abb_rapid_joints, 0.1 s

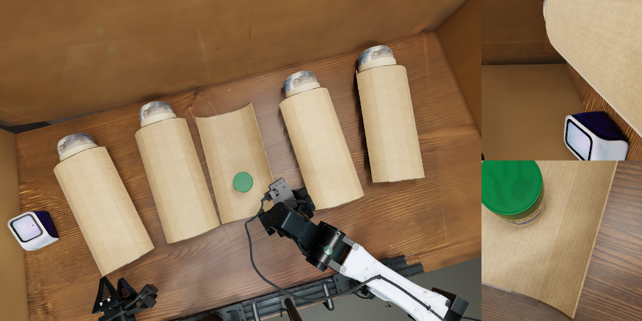R joints 41 87 76 -54 12 22, 301 -33 198, 47 13 -87, 26 -97 0, 92. L joints 70 56 27 -2 53 114, 220 448 200, 93 19 -30, -28 -13 -95, 73. Camera 313 70 1034, 15 -4 -99, -28 -96 0
T_ROB_R: MoveAbsJ [41.3,87.4,76.0,-53.7,12.1,22.2], vmax, fine, tool0;
T_ROB_R: g_MoveTo 91.9;
T_ROB_L: MoveAbsJ [69.5,56.3,26.9,-1.9,53.3,113.6], vmax, fine, tool0;
T_ROB_L: g_MoveTo 73.2;

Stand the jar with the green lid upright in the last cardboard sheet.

T_ROB_R: MoveAbsJ [40.5,86.7,75.6,-54.0,11.6,21.3], vmax, fine, tool0;
T_ROB_R: g_MoveTo 91.8;
T_ROB_L: g_MoveTo 73.6;
